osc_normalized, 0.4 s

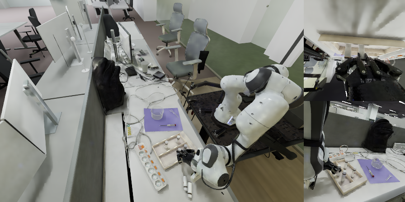R 462 179 59, 20 -76 -62, 97 26 0, 22. Camera 746 550 931, -18 -71 -68, -97 25 -1

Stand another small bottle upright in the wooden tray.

[0.000, 0.001, -0.048, 0.000, 0.000, 0.000, 1.00]
